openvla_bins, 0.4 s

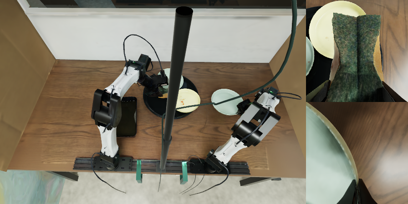R 479 62 971, -15 27 95, 45 87 -18, 3. L 42 -56 940, 67 43 61, -3 84 -55, 49. Camera 959, 0 -53 -85

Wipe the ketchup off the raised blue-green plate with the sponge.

147 143 150 128 131 133 0 128 128 128 128 128 128 119
